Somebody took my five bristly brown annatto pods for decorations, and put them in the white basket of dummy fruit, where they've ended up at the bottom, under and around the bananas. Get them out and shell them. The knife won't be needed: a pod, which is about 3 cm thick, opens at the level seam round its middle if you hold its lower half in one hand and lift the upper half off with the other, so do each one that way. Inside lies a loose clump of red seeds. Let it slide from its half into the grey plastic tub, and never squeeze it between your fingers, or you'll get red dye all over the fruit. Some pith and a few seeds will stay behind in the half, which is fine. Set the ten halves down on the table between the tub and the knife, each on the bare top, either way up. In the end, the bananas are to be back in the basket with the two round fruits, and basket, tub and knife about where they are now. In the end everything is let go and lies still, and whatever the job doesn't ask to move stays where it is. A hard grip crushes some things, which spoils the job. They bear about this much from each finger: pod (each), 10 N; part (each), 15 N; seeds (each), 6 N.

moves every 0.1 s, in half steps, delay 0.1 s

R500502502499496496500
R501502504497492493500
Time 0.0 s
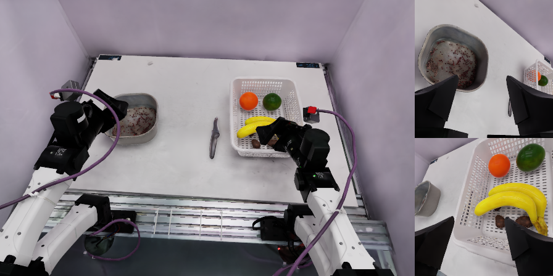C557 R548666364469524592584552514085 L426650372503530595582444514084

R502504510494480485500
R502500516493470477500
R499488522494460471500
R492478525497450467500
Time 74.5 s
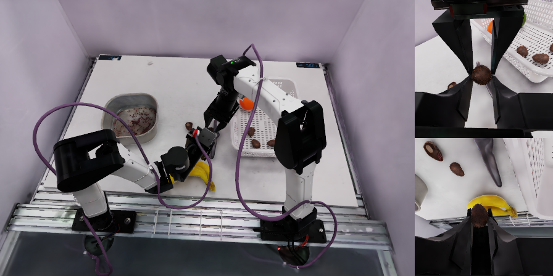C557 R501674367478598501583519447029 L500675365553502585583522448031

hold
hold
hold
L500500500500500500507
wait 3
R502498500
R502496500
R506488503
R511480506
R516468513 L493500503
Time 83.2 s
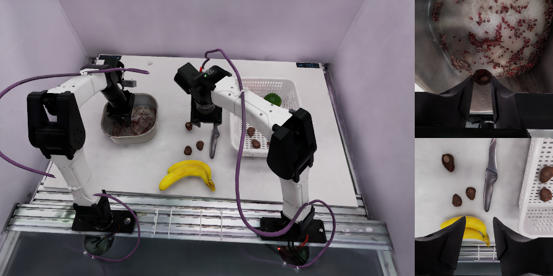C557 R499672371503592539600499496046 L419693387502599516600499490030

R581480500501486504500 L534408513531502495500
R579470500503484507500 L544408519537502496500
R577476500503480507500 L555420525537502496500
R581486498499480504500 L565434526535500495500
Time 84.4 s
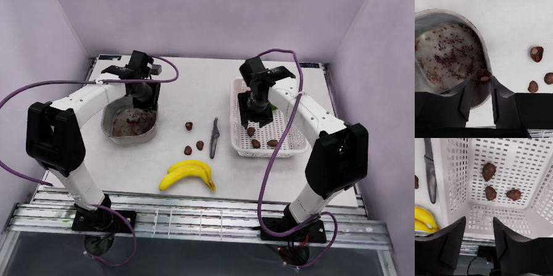C557 R538674370497595530599499513046 L449680394509586550598500482030

R520540503503480505500 L558488543538494492500
R511552506505480505500 L560496544538494492500
R514572504503480505500 L574506544542496492500
R509572507503482505500 L586514546542498492500
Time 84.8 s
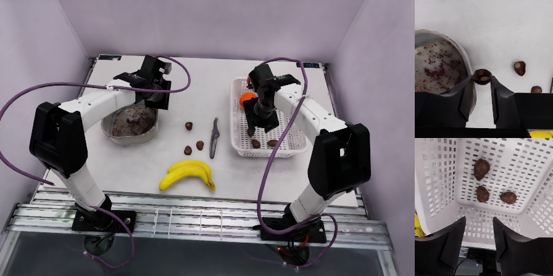C557 R542681369495596527598499519046 L458679398511579560598500483030

R506564513505484505500 L586524548542498492500
R500560516505486505500 L581526553542496492500
R496550514503488505500 L573532550542496490500
R497540510502492502500 L569534549540496490500
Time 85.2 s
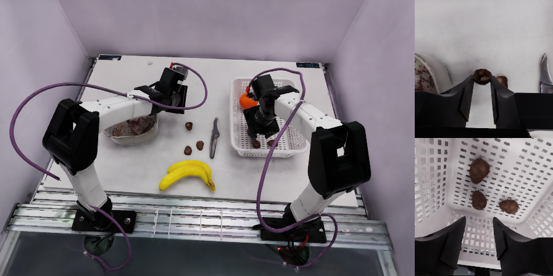C557 R544691369493596526597500526046 L473686402514568572598502479030

R497526508504494503500 L552526542536494489500
R497518506 L535532536530494490500
R498516502 L520540529524494489500
R498512500 L509540524520494491500
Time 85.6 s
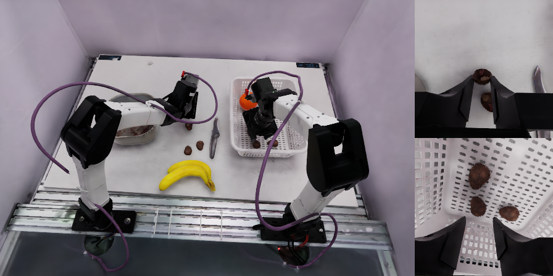C557 R544692370492596527596500528046 L480694405515561578598502479030

R498512498 L504542517515496492500
R498512498 L502528512513496494500
R498510498 L502514512513498494500
R498504500 L501512508511498496514
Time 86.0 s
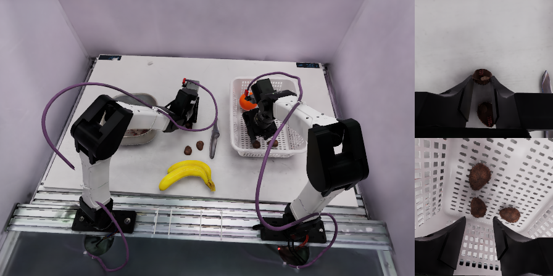C557 R544694370492596527596500528046 L480701407515558580598501481029

L497514504507498497513
L496510501504498499510
L496498501507498497500
L497470495511498496500
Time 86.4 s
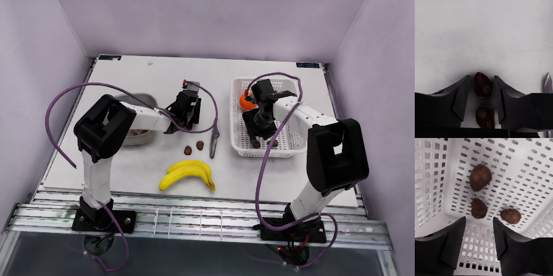C557 R543694370491596528596501529046 L481703407515557580598501481042

L496450489513498496500
L493432481517498495500
L491418476521498493500
L491412480523498493500
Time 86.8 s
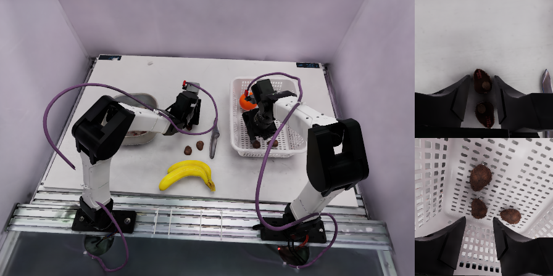C557 R543694370491596528596501529046 L480700404515556582598501481042

L492418489523498493500
L493430493521498493500
L493446495517498495500
L493450495517498496500
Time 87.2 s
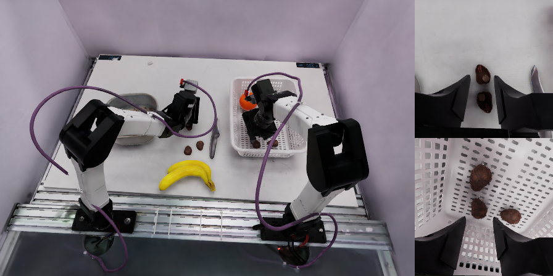C557 R543694370491596528596501529046 L480694402516551584598501481042

L492450497517498495500
L493450495517500495500
L493446495519500495500
L495444495519500495500
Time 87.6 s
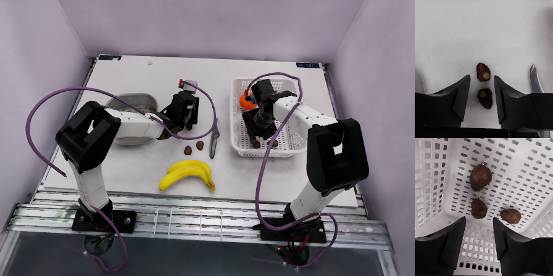C557 R543694370491596528596501529046 L480692401516550585598501481042

L496448497517500495500
L496454501515500496500
L493462503515498496500
L493466503513498496500
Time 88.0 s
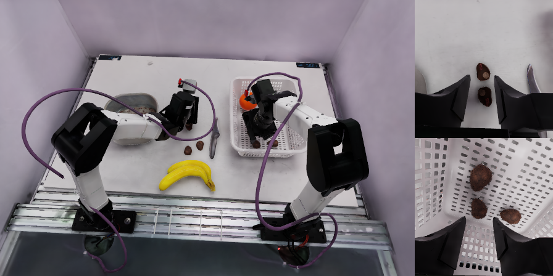C557 R543694370491596528596501529046 L480689400516548586598501481042

L493466503513498496500
L496466501513500496500
L498468502513500496500
L499474504509500497500
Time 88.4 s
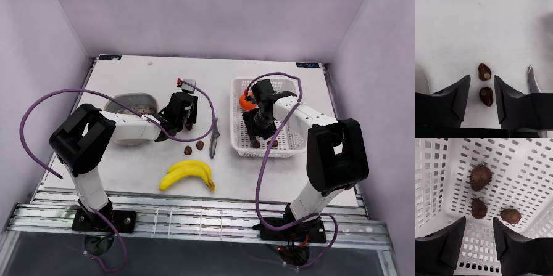C557 R543694370491596528596501529046 L479687400516545588598501482042

L502486502
hold
L500506500
L500506500
